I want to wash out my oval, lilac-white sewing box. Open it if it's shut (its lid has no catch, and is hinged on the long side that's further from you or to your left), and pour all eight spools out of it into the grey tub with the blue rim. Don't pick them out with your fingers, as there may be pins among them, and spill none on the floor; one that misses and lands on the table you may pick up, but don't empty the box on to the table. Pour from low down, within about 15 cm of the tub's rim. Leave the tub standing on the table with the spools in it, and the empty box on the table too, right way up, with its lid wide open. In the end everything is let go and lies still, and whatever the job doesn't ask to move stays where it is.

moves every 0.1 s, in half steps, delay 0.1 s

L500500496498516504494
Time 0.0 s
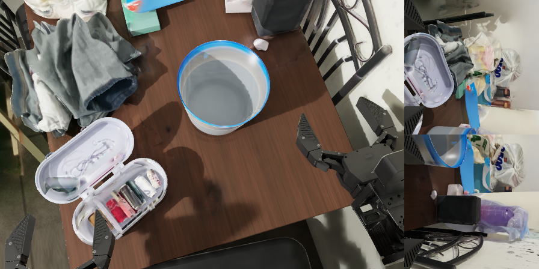C573 R560657319473527592596500528108e599632173 L446658272494524597600500506108e459611133

L503502490497532508494
L498506488494538513488e385472504
L496506487494536513490e384468510
L500504488494538513487
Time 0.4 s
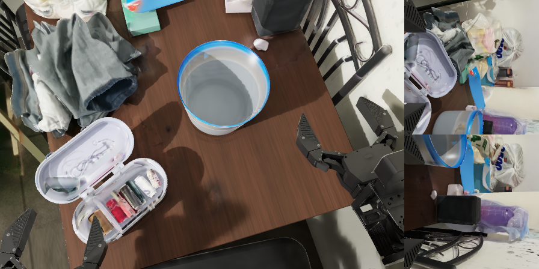C573 R560657319473527592596500528108e599632173 L447659270510526596599504488102e448609133

L500506488492538513491
L497504490492538513488
L495506491492536513491
L495508491492536515488
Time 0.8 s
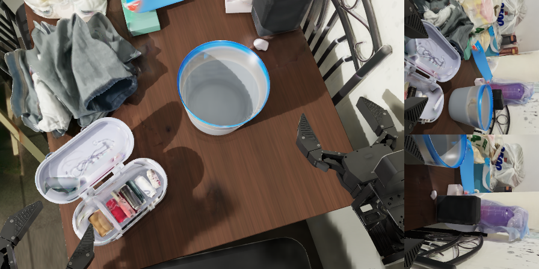C573 R560657319473527592596500528108e599632173 L448659268537533587590511458087e429604138

L497508492492536515492
L495508491492536515489
L495508491492536513492
L495508493492534513488
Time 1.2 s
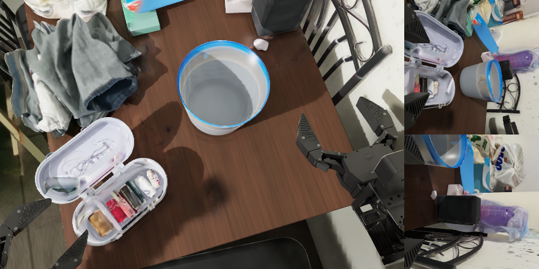C573 R560657319473527592596500528108e599632173 L448660266553540575576516437077e419602143

L495506493492534513491
L497506494490536513488
L495506495490536513492
L495506495492536513488
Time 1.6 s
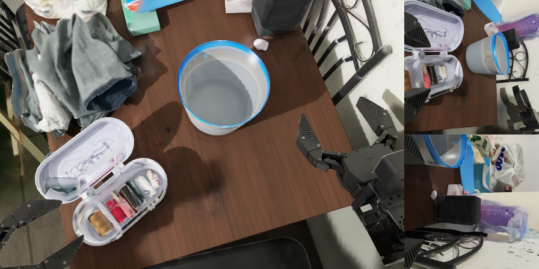C573 R560657319473527592596500528108e599632173 L448661264568551553553517417063e406600154

L495506493493536511491
L497504494493538509487
L499504496493538509491
L499506496491536509488
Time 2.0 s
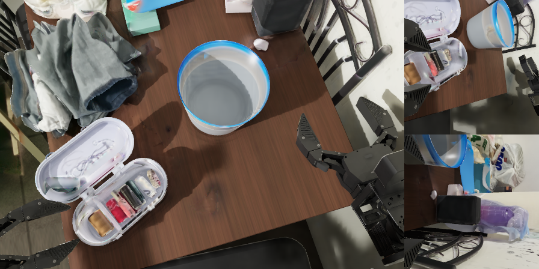C573 R560657319473527592596500528108e599632173 L448663262575559530527514405050e396598166

L499506494491536509491
L499506492491538507487
L499506494491538505491
L497508494493538505494
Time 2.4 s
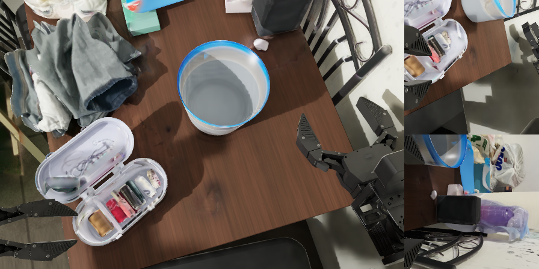C573 R560657319473527592596500528108e599632173 L449664261577564506500509400037e389595183

L497508494494538503500
L497508494492538501500
L495510491492540501500
L495512491492540501500
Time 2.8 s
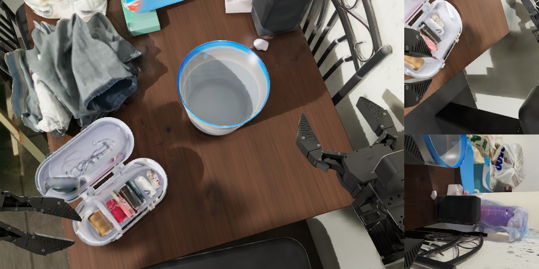C573 R560657319473527592596500528108e599632173 L449664260574564481472504404034e386589203

L495512491494538499500
L497512492494538497500
L497512492492538497500
L496510498496522500500
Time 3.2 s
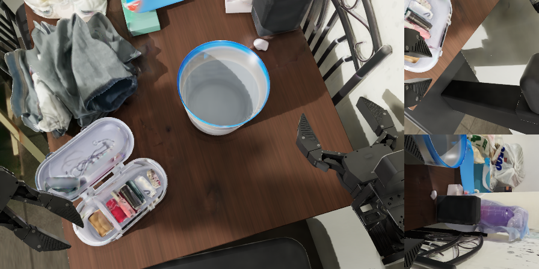C573 R560657319473527592596500528108e599632173 L448666258567562459447501415034e388586222

L498506500498506500500
hold
hold
hold
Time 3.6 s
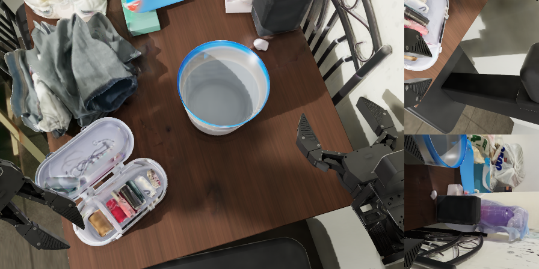C573 R560657319473527592596500528108e599632173 L448667258564561454442500419034e390587229

hold
L507522495
L513542492
L516552486
L516552486
L509532491500500500467
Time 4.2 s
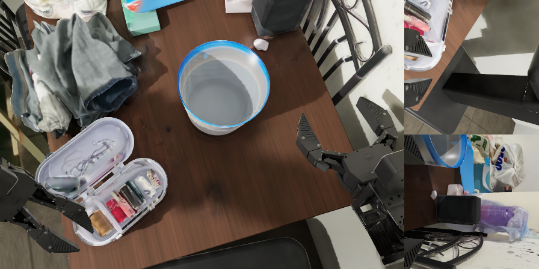C573 R560657319473527592596500528108e599632173 L451675256564561454442500419034e391589232

L502512496500500500467
L500500502502500500476
L500500500500500500494
L500500500500500500494
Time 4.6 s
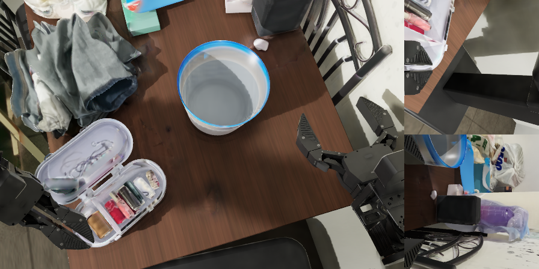C573 R560657319473527592596500528108e599632173 L452677255564561454441500419007e392591233

L500502500500500500494
L499468522514510504494
L501432542527518507494
L506408563535520510494
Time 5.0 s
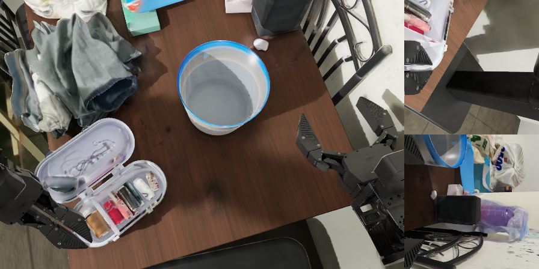C573 R560657319473527592596500528108e599632173 L451674257560565454437503422007e391588232

L506410563535520512494
L506412565533522514494
L506414567532522516494
L511418572534520516494
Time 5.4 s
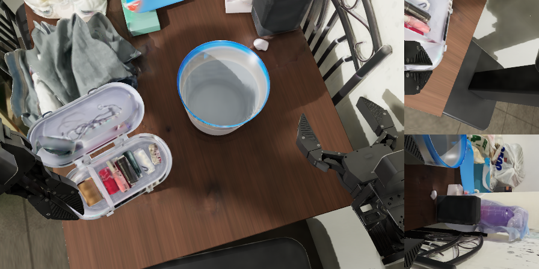C573 R560657319473527592596500528108e599632173 L451657269547580462426512434007e391578231

L515422572536518515494
L521428577537516513494
L526434584537514511494
L535452579533510508494
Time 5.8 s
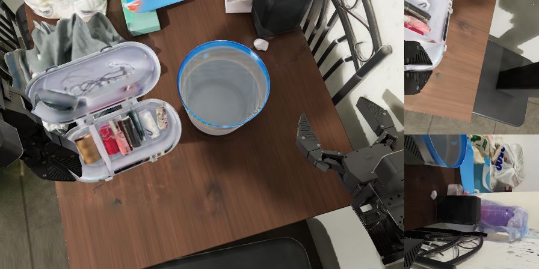C573 R560657319473527592596500528108e599632173 L454645281535591476417518446007e393570234

L535468571529508508494
L535476563525508507494
L541482562525508507494
L544488564525508507494
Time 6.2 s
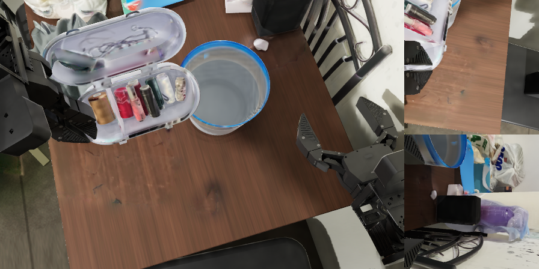C573 R560657319473527592596500528108e599632173 L460638295528596493413523457007e397564240

L547492562523508507494
L529494540514504504494
L529498540514504504494
L538500553522506505494
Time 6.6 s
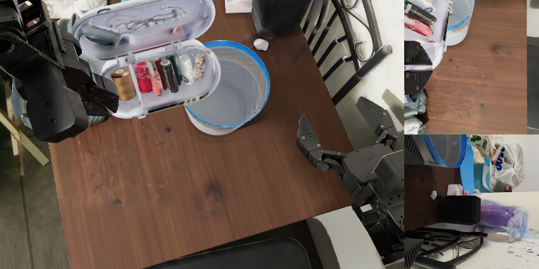C573 R560657319473527592596500528108e599632173 L468637307523597507409524466007e403560247

L551498561524508505494
L535498541516506504494
L535500541516506504494
L536502549520508504494
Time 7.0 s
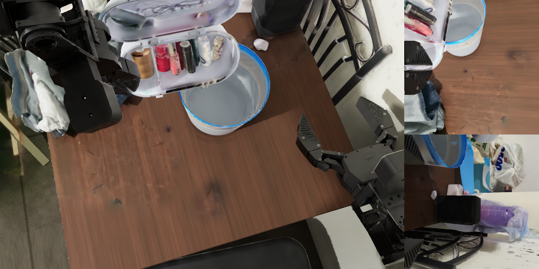C573 R560657319473527592596500528108e599632173 L475637316520596518407524473007e408558251

L541502545520508504494
L530502536516506502494
L525502529514506502494
L521500525512506501494
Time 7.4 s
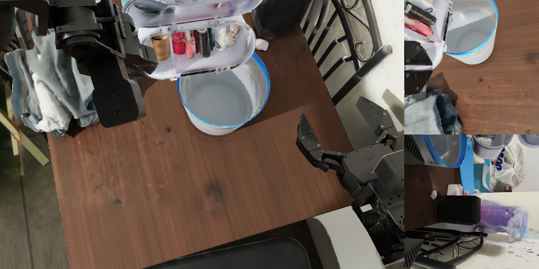C573 R560657319473527592596500528108e599632173 L482638325518594530405524482007e413557256

L522500521510506501494
L518498518508504501494
L514498516508504501494
L512498518508504501494
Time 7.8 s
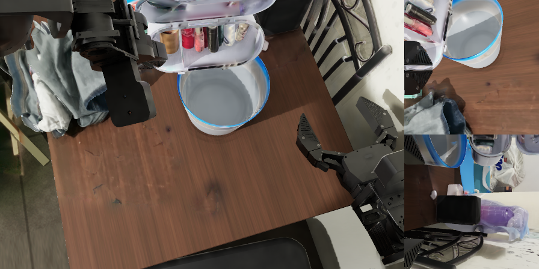C573 R560657319473527592596500528108e599632173 L485639328518592535404523488007e415557258

L512498514506504499494
L512498516506502499494
L508498515506502501494
L507496509
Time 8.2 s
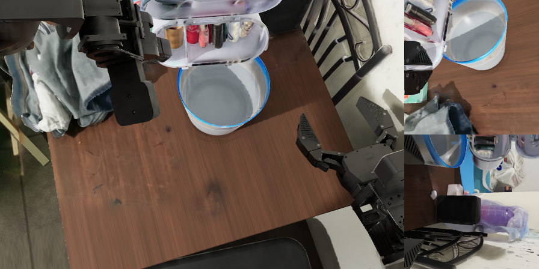C573 R560657319473527592596500528108e599632173 L487639331518591538403523491007e416557259

L503496504
L503496504
L503496504
L503496504
L501496504
hold
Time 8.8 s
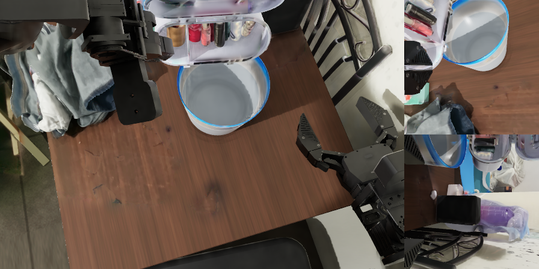C573 R560657319473527592596500528108e599632173 L487639332518590539403523492007e417557259

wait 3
L511502509510512499494
L524506521520526499494
L528512518522532499494
L526516515522530499494
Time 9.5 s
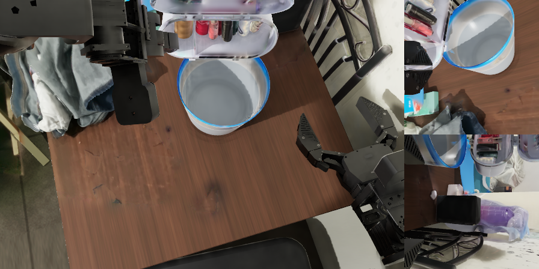C573 R560657319473527592596500528108e599632173 L491639336524585546403524506007e416558259

L525516513522530499494
L521516513522530499494
L515516512524526499494
L509516507525526497495
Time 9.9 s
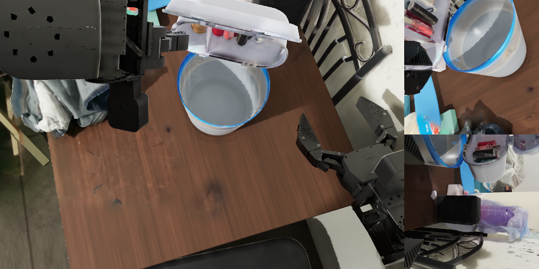C573 R560657319473527592596500528108e599632173 L495641340536576555407521531007e414561259

L510516499525526493495
L506514501525522491495
L506514497528520489495
L506514497528520487495
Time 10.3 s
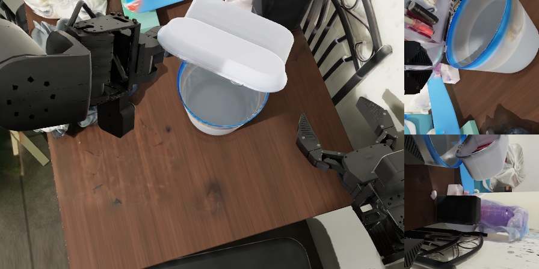C573 R560657319473527592596500528108e599632173 L497642342549561562416516551007e408567255

L505516493526516485495
L501514492528514483495
L499516490529512481495
L498518488527508481495
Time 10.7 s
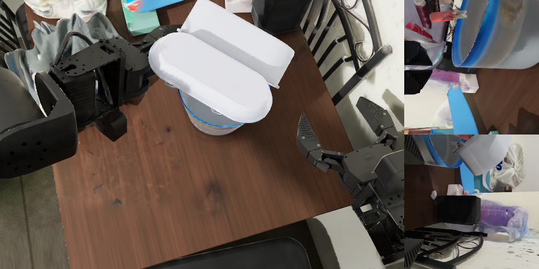C573 R560657319473527592596500528108e599632173 L499642342563540567425511565006e402577250

L496518487529506481495
L493520489529504479495
L491524491527504479495
L491524491529502479495
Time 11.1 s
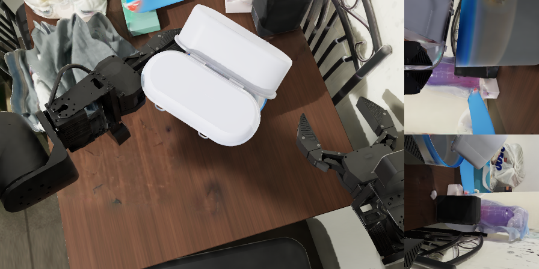C573 R560657319473527592596500528108e599632173 L499643341571514569430506571006e400589247

L491524491529500479495
L493524491529500479495
L492520497515500490495
L494518499
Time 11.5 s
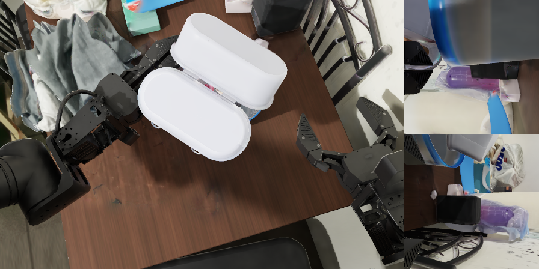C573 R560657319473527592596500528108e599632173 L498645339572489568431500573006e403602247

L488498486484496496495
L479494471468492494495
L479490459461494493495
L483488456461494493495
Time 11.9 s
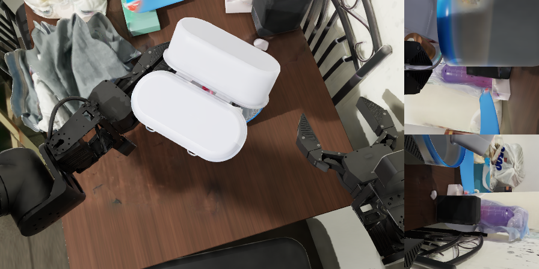C573 R560657319473527592596500528108e599632173 L494646337569497572429512569006e399600243

L481490455463494493495
L483492456463494493495
L481494455463496493495
L484494454465496494495
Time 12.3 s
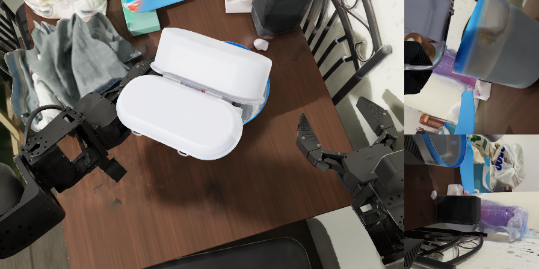C573 R560657319473527592596500528108e599632173 L489644329566514574427534559006e392591233

L480498453462496495495
L480500451462496495495
L480496453465496494495
L480502453463496493495
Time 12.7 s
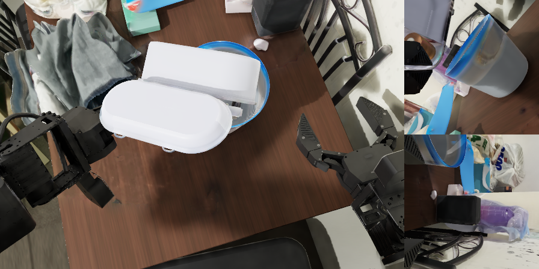C573 R560657319473527592596500528108e599632173 L485644321564529571427550546006e388586223

L480506453462496495495
L477506455464496496495
L478508453464496496495
L476510453462496495495
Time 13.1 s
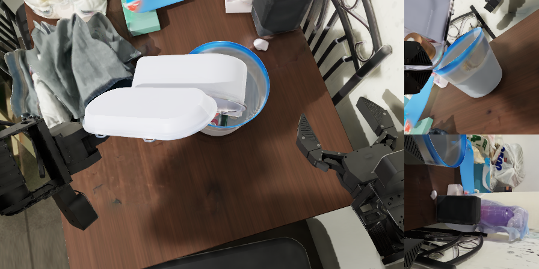C573 R560657319473527592596500528108e599632173 L480646310564547561428565525006e386584215

L476512453462496495495
L475512455464496496495
L476516453462496495495
L476516453462494495495
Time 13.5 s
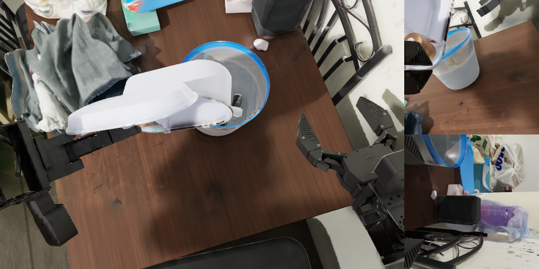C573 R560657319473527592596500528108e599632173 L476648300564559549431572503006e385583211

L477516457466494496495
L483516460470496496495
L486516466474498497495
L493510479486500498495
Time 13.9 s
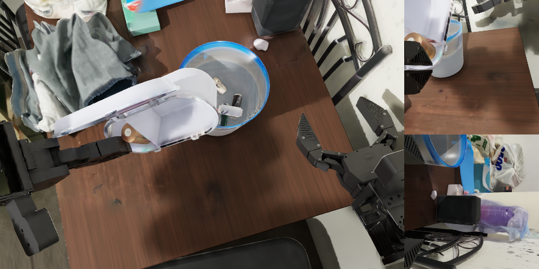C573 R560657319473527592596500528108e599632173 L472651293564567537433573484006e385583210

L494508481488500499495
L495508477486500498495
L493510479486498498495
L495510479488498499495
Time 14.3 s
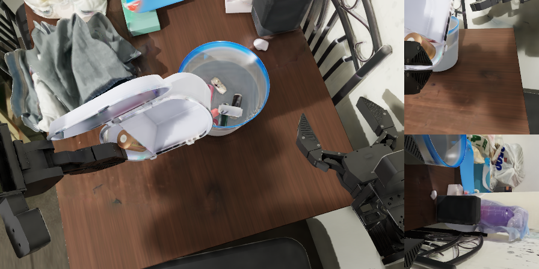C573 R560657319473527592596500528108e599632173 L470652290565569532435572477006e385583210

L497508479488500499495
L497508479488500499495
L496508481490500499495
L498508484492502499495
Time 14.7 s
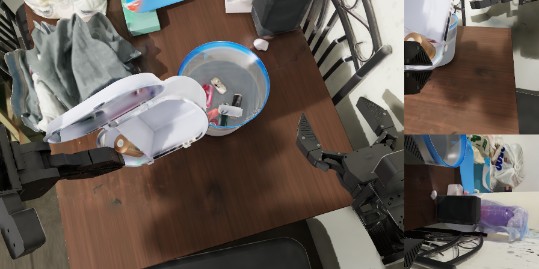C573 R560657319473527592596500528108e599632173 L469653288565571528436571471006e385584210

L500506488
L501504490
L503502490
L503502490
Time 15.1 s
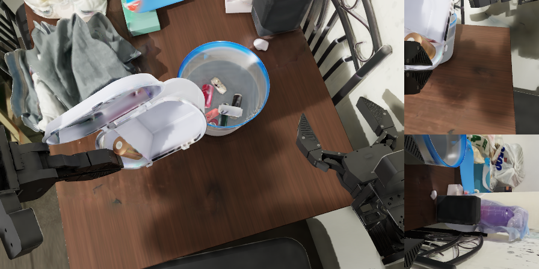C573 R560657319473527592596500528108e599632173 L469653287565571526436570470006e385584210

L503502494
L502502496
hold
hold
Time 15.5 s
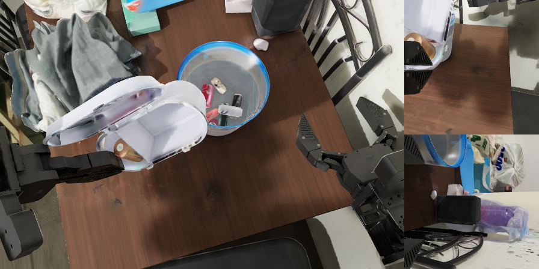C573 R560657319473527592596500528108e599632173 L469653286565571526436570469006e385584210

hold
L491508479486494502495
L481518457469490502495
L475522455464490500495
L475522457462490499495
L475522455462492499495
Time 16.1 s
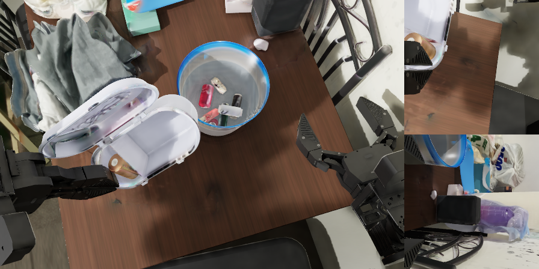C573 R560657319473527592596500528108e599632173 L466656279564575515437563455006e385584209

L475520455462492497495
L475522455462492497495
L475524455462492499495
L476524453462492499495
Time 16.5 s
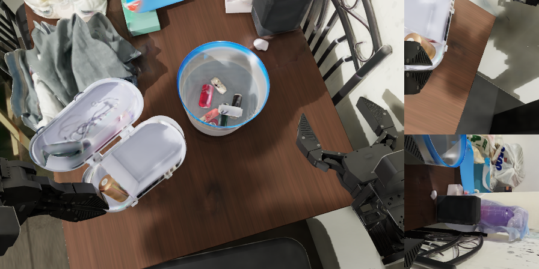C573 R560657319473527592596500528108e599632173 L461660269565575496442547433006e385585210

L475524455462490499495
L475528457462490499495
L477532457462492501495
L479542459462492501495
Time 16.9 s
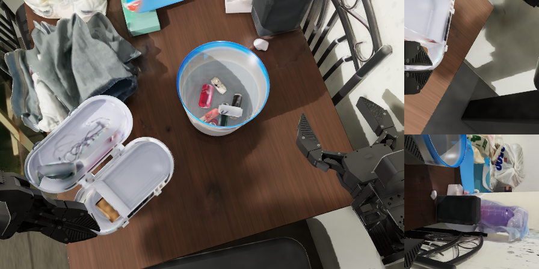C573 R560657319473527592596500528108e599632173 L457664259567571479446527420006e386587211

L480550463462490499495
L483548474472494499495
L488544480480496500495
L495532491488498500495
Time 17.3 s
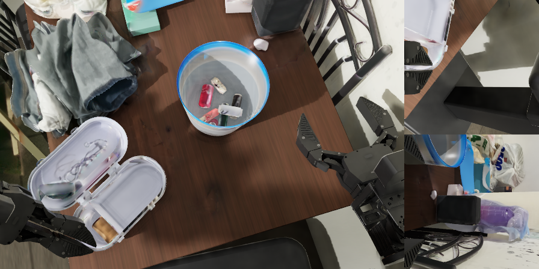C573 R560657319473527592596500528108e599632173 L454673253569564467451509413006e387588218

L495526493492498501495
L498512500496500500514
L498506500498500500509
L498502500500500500507
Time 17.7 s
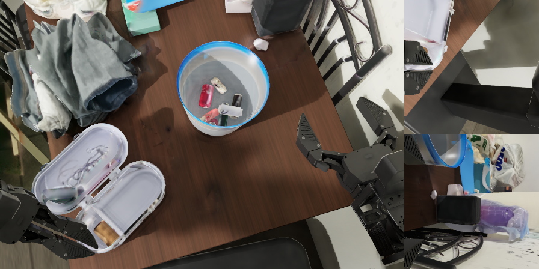C573 R560657319473527592596500528108e599632173 L454677252570562465452505413010e388589222

hold
hold
hold
L490492499500500502508
L482482500500500500508
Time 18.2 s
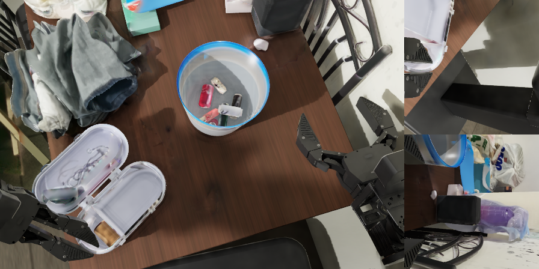C573 R560657319473527592596500528108e599632173 L453677252570562465451505413015e388589221

L490470503496488501515
L500464504490476503511
L504476500492484501508
L504490500
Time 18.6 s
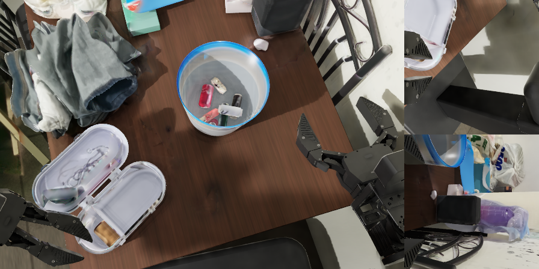C573 R560657319473527592596500528108e599632173 L452671253572562469460501408028e386588214

hold
hold
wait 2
L504512497
L511524495
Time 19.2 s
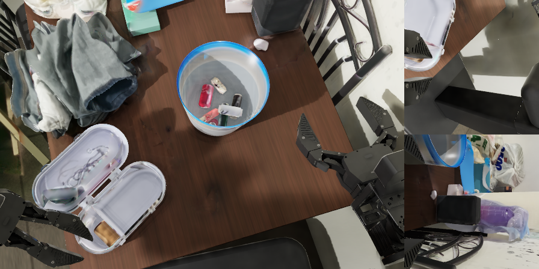C573 R560657319473527592596500528108e599632173 L452670253573561469461500408030e386588213

L513532492
L513532490
L507520493500500500470
L500506496500500500470
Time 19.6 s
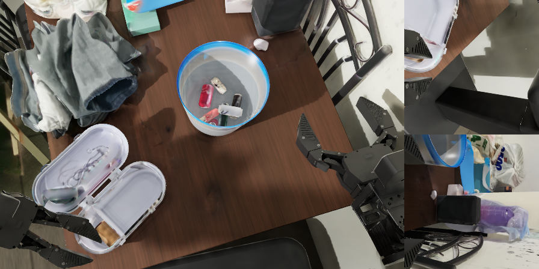C573 R560657319473527592596500528108e599632173 L455676252572562469461500408026e386589216

L500500500500500500479
L500500500500500500495
L500500500500500500495
L500500500500500500495
L496466530507512509495
L492432562512524520495
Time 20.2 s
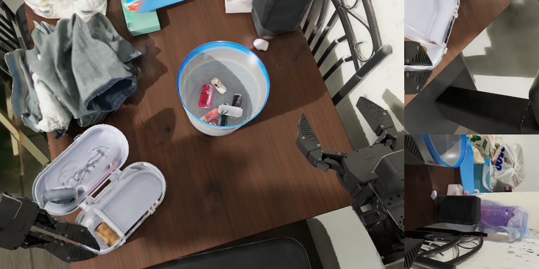C573 R560657319473527592596500528108e599632173 L454676252571563468459499409006e387588218

L497408590519528523495
L497408590521526525495
L497412590521522527495
L497412590523522527495
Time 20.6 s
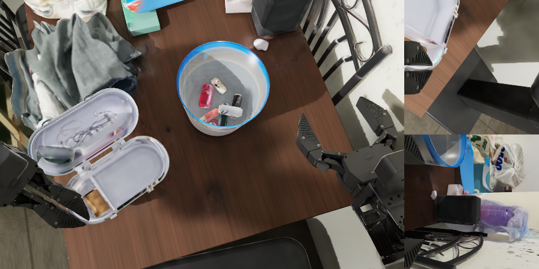C573 R560657319473527592596500528108e599632173 L453660267553577464444499417006e389580225

L499414593525520527495
L500416595525520525495
L504420597527518524495
L508422598532518522495
